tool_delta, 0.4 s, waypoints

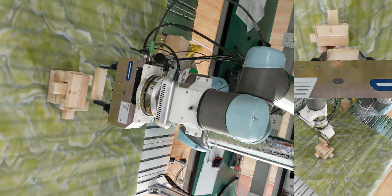R 516 540 -214, 1 100 0, 31 0 95, 74. Camera 640, 75 59 -32, 62 -79 0

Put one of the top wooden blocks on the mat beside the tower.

R505549462500500497488
